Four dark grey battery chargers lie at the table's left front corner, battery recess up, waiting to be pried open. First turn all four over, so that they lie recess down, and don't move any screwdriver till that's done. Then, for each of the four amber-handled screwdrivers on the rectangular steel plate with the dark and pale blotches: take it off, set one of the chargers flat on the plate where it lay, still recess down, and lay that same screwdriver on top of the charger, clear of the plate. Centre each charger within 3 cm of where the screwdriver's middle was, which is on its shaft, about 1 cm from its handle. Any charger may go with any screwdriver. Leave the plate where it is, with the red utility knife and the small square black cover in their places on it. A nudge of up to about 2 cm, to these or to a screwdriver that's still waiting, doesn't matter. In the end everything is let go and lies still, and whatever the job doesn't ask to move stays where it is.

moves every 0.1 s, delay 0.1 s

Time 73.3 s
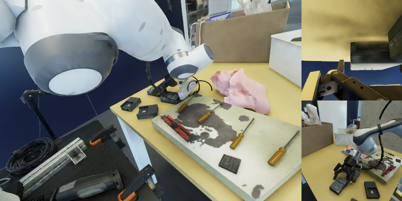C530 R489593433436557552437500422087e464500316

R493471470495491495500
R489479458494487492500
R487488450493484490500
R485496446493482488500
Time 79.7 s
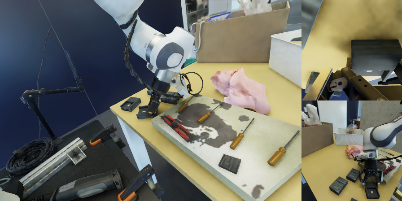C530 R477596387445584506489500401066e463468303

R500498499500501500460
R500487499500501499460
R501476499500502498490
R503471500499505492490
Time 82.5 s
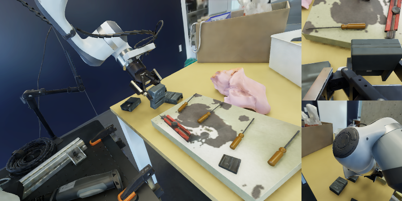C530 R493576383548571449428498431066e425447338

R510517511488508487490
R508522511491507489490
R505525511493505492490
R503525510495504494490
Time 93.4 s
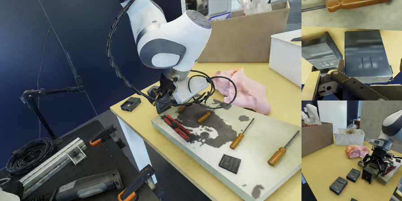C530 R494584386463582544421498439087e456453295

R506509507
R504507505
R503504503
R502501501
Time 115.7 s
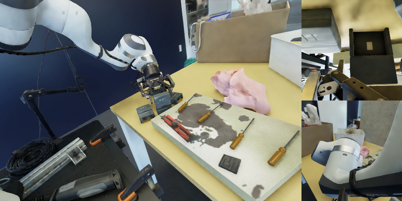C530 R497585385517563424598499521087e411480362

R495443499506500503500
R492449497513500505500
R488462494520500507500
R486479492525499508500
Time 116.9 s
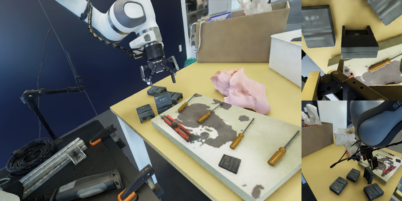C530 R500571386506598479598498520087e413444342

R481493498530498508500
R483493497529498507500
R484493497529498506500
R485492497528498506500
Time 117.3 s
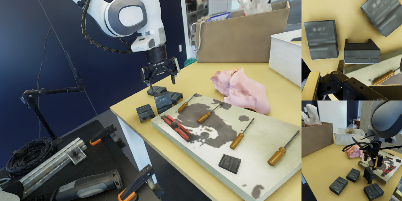C530 R499572387499600505598500519087e418438333

R486492497528498506500
R487492497527498505500
R488492497527499504500
R489492497527499504500
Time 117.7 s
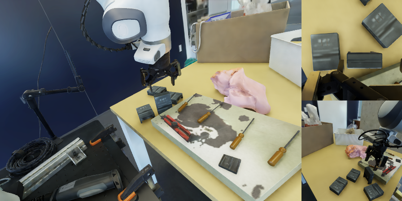C530 R498571387492594534598501519087e424435324

R489493497527499504500
R488494498525498505500
R488495499524497505500
R489498500518497504500
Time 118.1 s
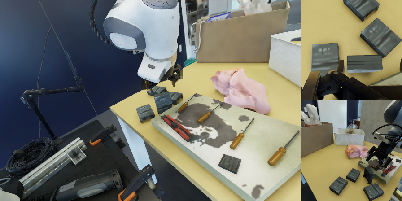C530 R498570387489579560598500519087e430435317

R489504501512498503500
R489508502508498503500
R487508504505498502500
R489506504503498502500
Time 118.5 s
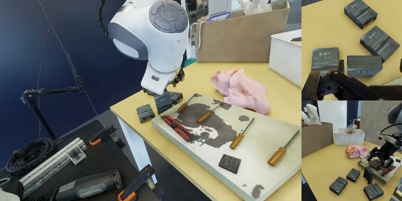C530 R498571386487572568598499520087e433436315

R490503503
R492500502
R493500502
R493500502
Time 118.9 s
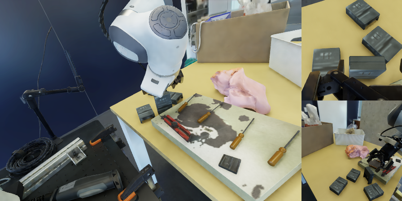C530 R497572386487572569598499520087e433436315

R494500501
R495501500
R496501499
R497501498
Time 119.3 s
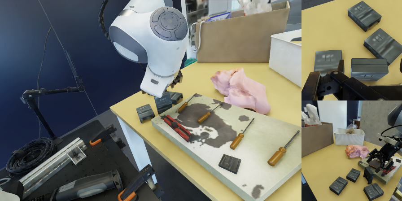C530 R496572387485571569598500521087e433436315

R498501499
hold
hold
hold
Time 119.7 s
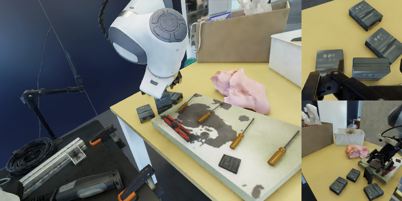C530 R495572387485571569598500521087e434436315

hold
R501507500500502500500
R502516500500504500500
R502524500499504500500
R502528499498503500500
R504528499
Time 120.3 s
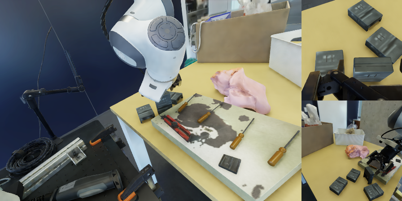C530 R494576387486569571598501518087e435438316

R506521500498501498500
R509517501498501498500
R509515501498501498500
R509514501498501498500
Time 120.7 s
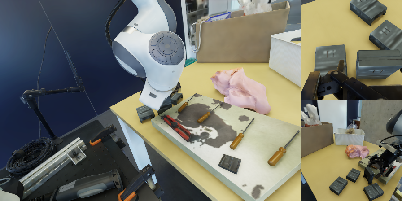C530 R493581387486569571598502518087e437440317

R509515501498501498500
R509512501498501498500
R509513501498501498500
R508513501498501498500
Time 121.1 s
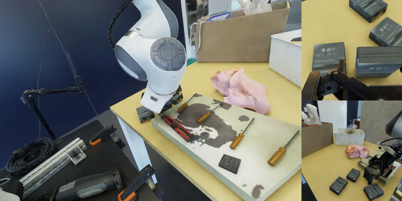C530 R494583387486569571598502518087e439442318

R508512501498501498500
R508510501497501498500
R508507501497501498500
R508505501497501498500
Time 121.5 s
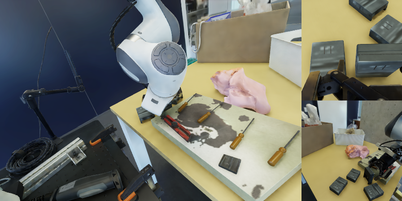C530 R494585387486569571598501518087e440443319

R507505501498501498500
R507505501498501498500
R506505501
R504504500
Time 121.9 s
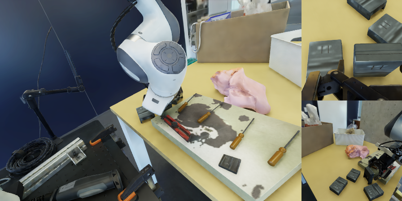C530 R495586387487570570598500517087e440444319

R502502500
hold
hold
hold
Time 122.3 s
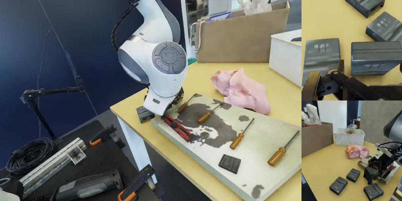C530 R496586387488571570599500517087e440444319

hold
R499500500500500500460
R499500500500500500460
R499500500500500500460
R499499500500500500460
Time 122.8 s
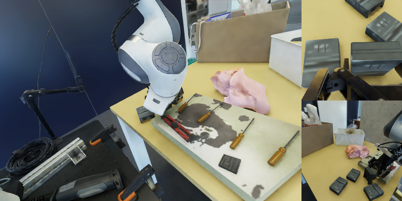C530 R496586387488571570599500517066e440444319

R499499500499500500460
R499499500499500500460
R499489500499500500460
R499480499
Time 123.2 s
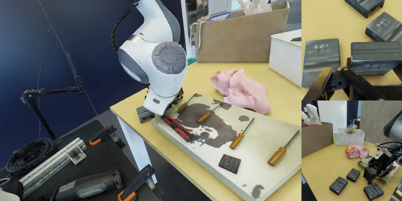C530 R496586387488571570599500517066e440444319

R494467504500497500490
R488455509500495500490
R475458518500491500490
R464466525500487500490
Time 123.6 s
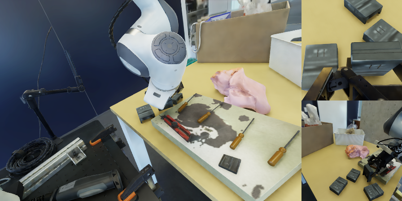C530 R496579390488571570598497521066e437441319

R462477524500487501490
R459486524499486501490
R460492525499485501490
R465494521500487501490
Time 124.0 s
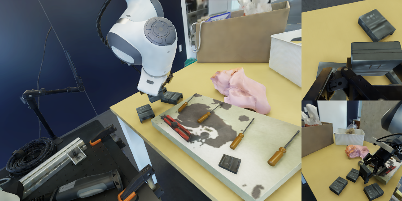C530 R487575398481571568594494533066e433438320

R465494524500486501490
R466494527501485500490
R470494525501485500490
R469496528501484500490
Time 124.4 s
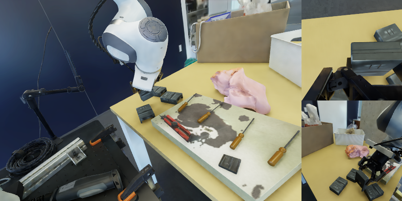C530 R476574407472572564588493547066e431439323

R468498530502483499490
R474500524501486500490
R483501515509473486490
R493501506516462475490
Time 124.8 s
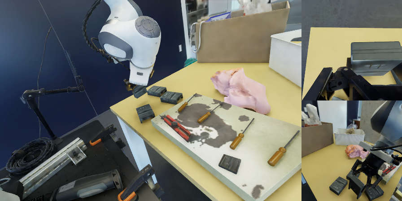C530 R467574415466572560579487560066e430439325

R499501500516467477490
R501500498519461472490
R501499498522457468490
R500498499518464474490
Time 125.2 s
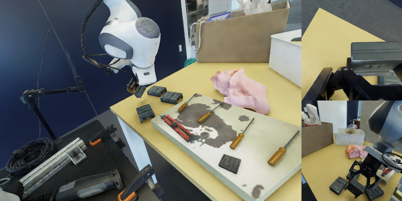C530 R467574416465572560542455579066e430440325

R500498499520460470490
R499499499523454465490
R499499499525449461490
R500499499520460470490
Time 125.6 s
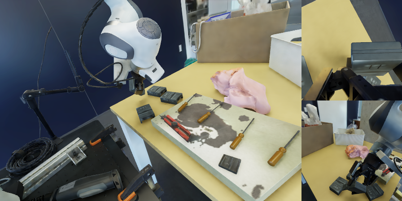C530 R467574416465572560488433573066e432440324

R501500499521458468490
R501500499523453464490
R500500499527447458490
R501499499528445457490
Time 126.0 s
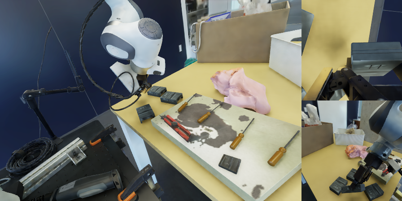C530 R467574416464571560443432546066e433440323

R501499499521459468490
R502500499521458467490
R501500499523453463490
R501500499527447457490
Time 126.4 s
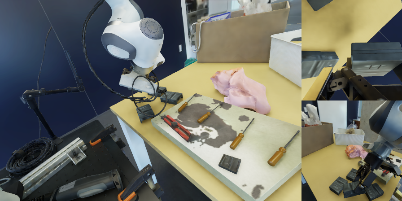C530 R467574416463571560408461490066e434441322

R499514502521457467490
R497528505515469477490
R498527504508482488490
R498532506505488493490
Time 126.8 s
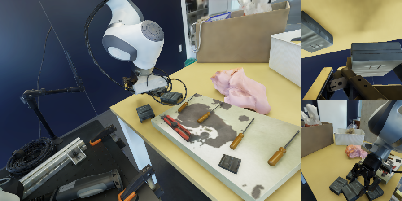C530 R465578416462571560412492453066e437443322

R499531506503491495490
R500528506503492495490
R502520505502494497490
R503517504502495498490
